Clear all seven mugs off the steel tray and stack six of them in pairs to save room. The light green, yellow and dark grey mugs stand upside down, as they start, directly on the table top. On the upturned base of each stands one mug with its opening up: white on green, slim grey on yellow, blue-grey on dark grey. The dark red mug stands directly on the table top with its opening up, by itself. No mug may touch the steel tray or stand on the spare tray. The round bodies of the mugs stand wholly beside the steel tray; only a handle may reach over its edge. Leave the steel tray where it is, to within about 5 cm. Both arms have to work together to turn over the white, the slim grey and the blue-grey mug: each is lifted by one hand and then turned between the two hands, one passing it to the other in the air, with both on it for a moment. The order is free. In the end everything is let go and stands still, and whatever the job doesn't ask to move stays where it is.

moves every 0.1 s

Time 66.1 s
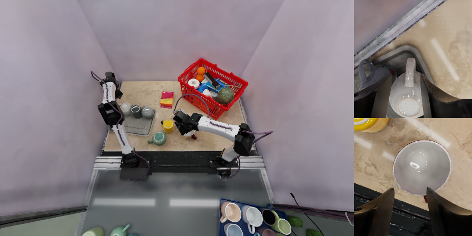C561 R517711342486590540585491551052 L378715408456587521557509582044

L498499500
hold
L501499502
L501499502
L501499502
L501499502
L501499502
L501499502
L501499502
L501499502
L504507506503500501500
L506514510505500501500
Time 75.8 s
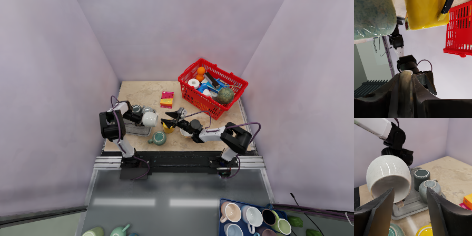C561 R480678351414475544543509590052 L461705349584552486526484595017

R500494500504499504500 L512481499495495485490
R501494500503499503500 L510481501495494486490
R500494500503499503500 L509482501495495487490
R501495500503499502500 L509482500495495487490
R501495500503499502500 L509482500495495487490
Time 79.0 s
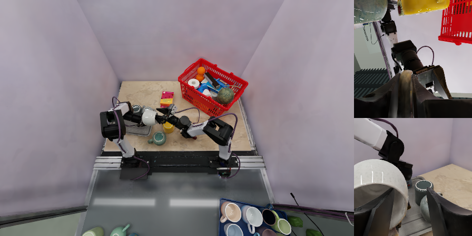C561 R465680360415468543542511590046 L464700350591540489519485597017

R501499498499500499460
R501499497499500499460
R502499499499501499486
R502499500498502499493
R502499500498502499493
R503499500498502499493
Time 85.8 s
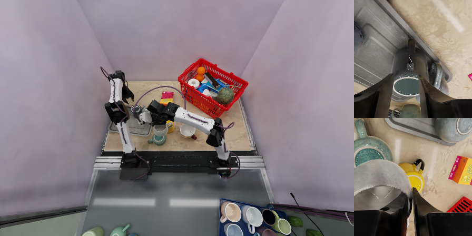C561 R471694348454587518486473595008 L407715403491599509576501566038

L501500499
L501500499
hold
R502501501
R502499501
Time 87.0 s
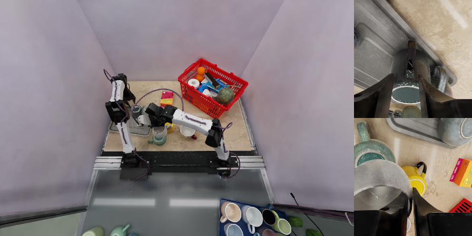C561 R468697345455587519485472595008 L409722401492600505576503564038

R482527489500503497493 L507498511508505500500
R490527495500503497493 L504496510508504500500
R497526499501503498493 L503498508507503500500
R499521501501503498493 L502496507506503500500
R501518499501503498493 L502500505504503500500
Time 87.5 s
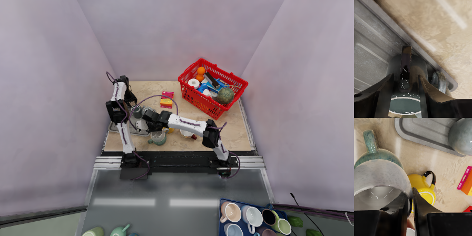C561 R465705342456588518484473595008 L411726402492599508577501563038

R502513499500503499493 L502501504504503500500
R504513498500502498493 L502500503503502500500
R504513498500502497493 L503501502503502500500
R504514498499502496493 L503498503504502500500
R505514498499502496493 L503500502503502500500
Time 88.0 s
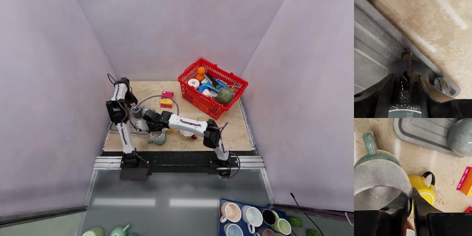C561 R464705342455587519484472595008 L410730402492599508577502563038

R505514497499502496493 L503497502503502500500
R505512499499502496540 L501496502
R504511500499502496540 L500496501502501500500
R504509501498502496539 L499497501
R505508501498502496508 L499496501
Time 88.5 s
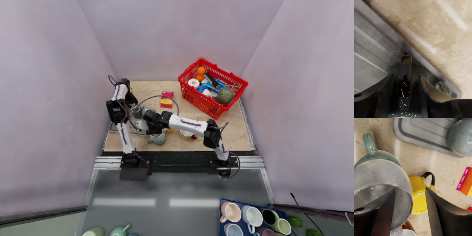C561 R464705342454587519484472595050 L410732402491599508578502563038

R504508501498502496500 L499495501
R505508501499502496500 L500494501
R505508501499502496500 L500494501
R505508501499502496500 L501493501
R505508501499502496500 L501494501
R504508501499502496500 L501494501
R504508501499502496500 L500494501
R504507501499501497500 L500495501
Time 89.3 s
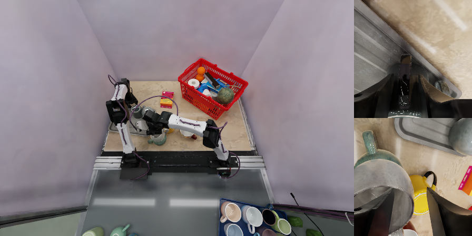C561 R465707342456588518485473595052 L410732402492599509578501562038

R503503501 L499498500
R502499500 L500500500
hold
hold
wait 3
R505485495 L500500500499499500462
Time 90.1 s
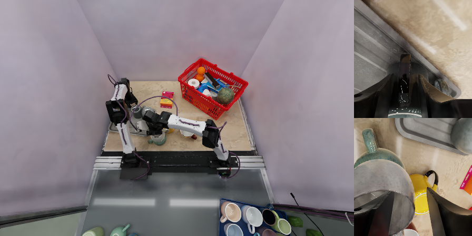C561 R465708342458589518485473595052 L410731402491599510578501562031

R509472489501501500500 L500500500499499500462
R511468488 L501500500499499500476
R515459484 L501500500499498499488
R519452479 L500500500499498500487
R519450478501500502500 L500500500499498500487
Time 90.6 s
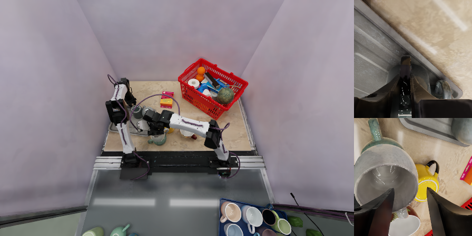C561 R470700339461590518485474595052 L410731402491599510579501562014

R526455476
R533464475500500501500
R535476476 L500501500
R543476473500499498500 L494486491
R546474470 L487470482499501499490
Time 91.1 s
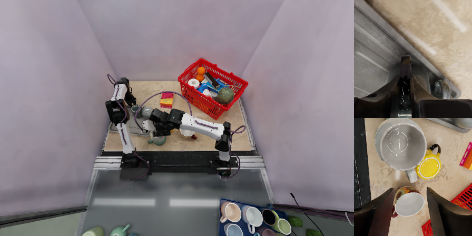C561 R480688333460590519486474595052 L410730403490599510578501563014

R547464466500500499500 L482449474500502499490
R546453464501500501500 L477427469503503499490
R532464474 L480430478506503501490
R522473480501500502500 L486430481508503501490
R515480486 L494440481506502501490
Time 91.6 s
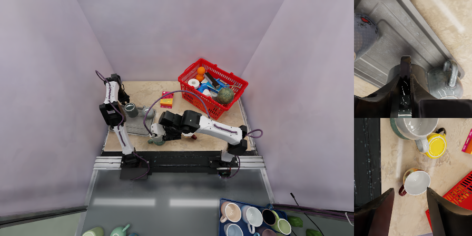C561 R495674322459589519486473595052 L403714395491599510576500565014

R512481486501500502500 L497447477503501500490
R509480487501500503500 L498456479
R504483491501499505500 L508456482504498501490
R500487495501499505500 L519456486506495501490
R496491497501499505500 L531454488507492502490
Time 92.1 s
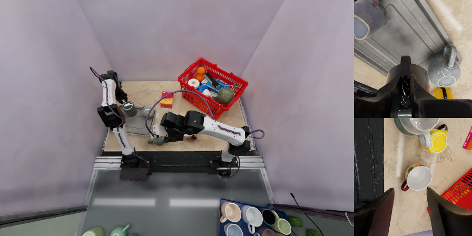C561 R498671319460589519486473595052 L405701390491599511573499568014

R495492498501499505500 L528460492507493502490
R495493498501499505500 L534472495506493502490
R495493498501499505500 L535484496504491502490
R495494498501499504500 L540493496503489502490
R495494498501499504500 L530497495502491501490
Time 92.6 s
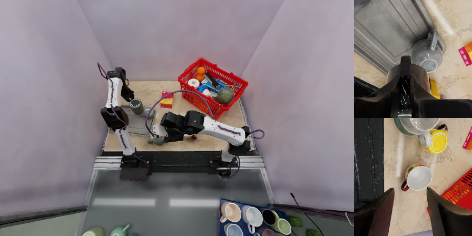C561 R498671319460589519486473595052 L418695390490599513568497573014

R495494498501499504500 L533498497502492500490
R495495498501499504500 L533497501504492501490
R495495498501499504500 L537496503505491501490
R495495498501499504500 L532497502505493501490
R495496499500499504500 L535500502504493500490
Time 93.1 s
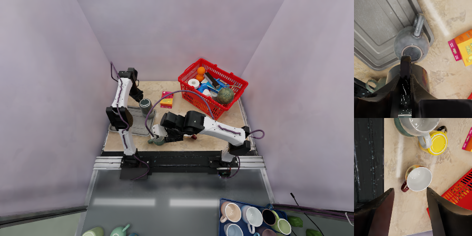C561 R497670319458589519486473595052 L435696390490599512562496578014

R497497499500499503500 L533503502503491500490
R498499500 L537505504503490500490
R499502500 L531506504502492501490
R500504499 L536506504502492500490
R500505499 L537507505502491500490
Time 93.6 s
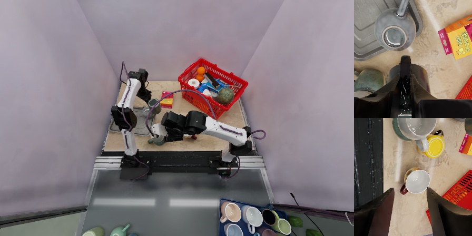C561 R496668319455587520487471595052 L448697390490599513556495583014

R501506500 L540505506503490499490
R501505500 L533502506503492499490
R501504500 L535502505503491499490
L535504504503490499490
L540508502502489499490
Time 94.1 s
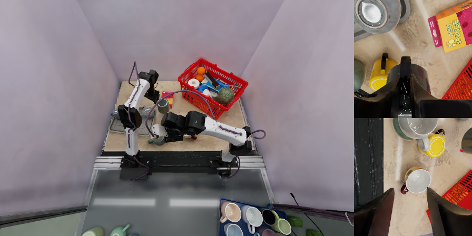C561 R496670319456588520486472595052 L464699391490599513546493588014

L533508501501491500490
R500501501 L536508501502491499490
L536508501502491499490
L540509500502490499490
L533508501502492499490
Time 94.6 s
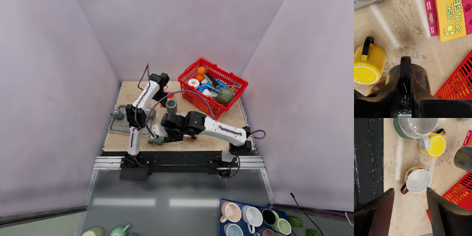C561 R496670319457588520486472595052 L479703390490599512538493592014

R500501500 L534513499501492499490
R500501500 L530516498500491500490
L530517499500491500490
L528517500500492500490
L521512500500495500490
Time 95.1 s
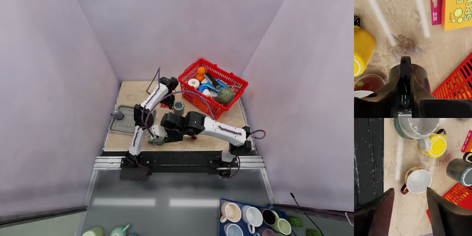C561 R496670319457588519486472595052 L491710389489599508529495596014

R500499500500500499500 L512511501499496500490
R500500500 L505510502499497501490
L503511501498498501490
R500501501 L503511501
L502510502498499501490
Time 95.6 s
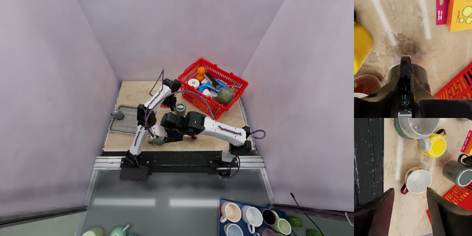C561 R496670319457588519486472595052 L493714388487599505526499597014

L502509502
L503508502499500500490
R499502500 L502509500498500500490
L502507500
R499502500 L502505500
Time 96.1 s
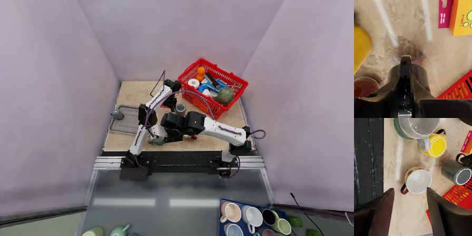C561 R496670319457588519485472595052 L493718389485599502524501597014

L502502501
L502499501
L502499501
hold
hold
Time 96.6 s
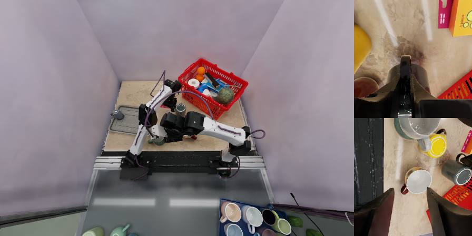C561 R496671319457588519485472595052 L493718389485599502524501597014

hold
hold
hold
hold
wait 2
L509509502502501497490
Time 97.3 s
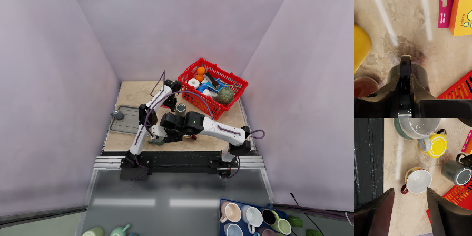C561 R496671319457588519485472595052 L494718389485599502524501597014

L517518505504501495490
L518529503504501495490
L517530502504501495490
L512522501504500496490
L508512502505499496490
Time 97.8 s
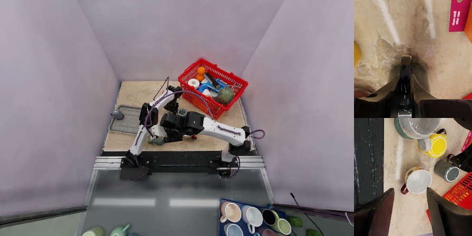C561 R496671319457588519485472595052 L497732388487599501526503597014

L504508503504499497490
L501513500
L500513499501499500490
L499513499
L498512498499499502525
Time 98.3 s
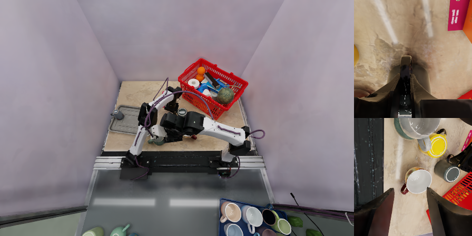C561 R496671319457588519485472595052 L497732388489599503526500597014

L497511498499499502525
L489494500499502501523
L479477500497504502500
L464467505497512501500
L450459513498519500500
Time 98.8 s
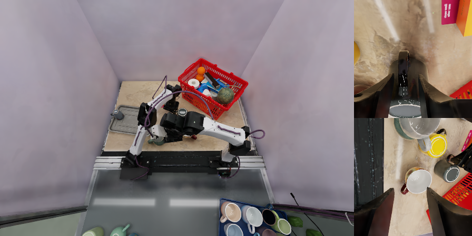C561 R496671319457588519485472595052 L497728389492600503530499595037

L441466515499521500500
L440470513499521500500
L449471510500520500500
L454474508501520500500
L455476508501520500500
